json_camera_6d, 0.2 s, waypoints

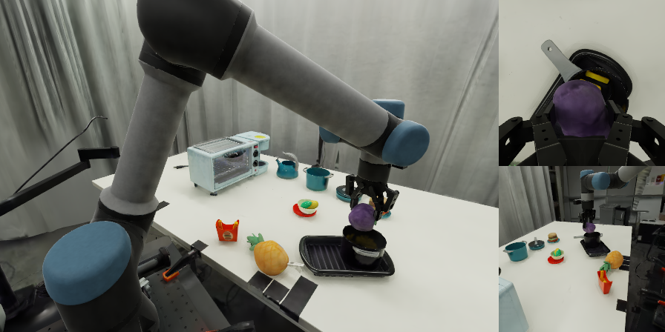R 328 128 635, 1 93 36, 53 30 -79, 56. Camera 509, -1 -93 -36
{"arm": {"position": [0.328, 0.128, 0.635], "rotation": [0.849, -0.196, 0.490, 0.528, 0.302, -0.794], "gripper": 0.056}}

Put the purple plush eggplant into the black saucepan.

{"arm": {"position": [0.330, 0.159, 0.622], "rotation": [0.852, -0.199, 0.485, 0.524, 0.303, -0.796], "gripper": 0.017}}
